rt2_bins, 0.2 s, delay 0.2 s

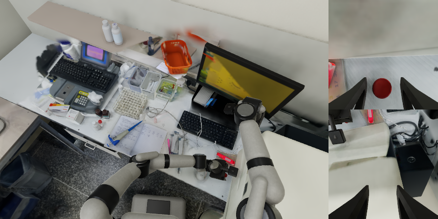R 409 -383 406, -10 -33 -94, 88 -46 6, 36. L 270 -363 55, -23 -64 -73, -94 34 -1, 43. Camera 68 -35 1128, 48 3 -88, 8 -100 1

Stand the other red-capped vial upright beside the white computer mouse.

0 128 128 128 128 128 128 152 132 140 153 127 128 128 131
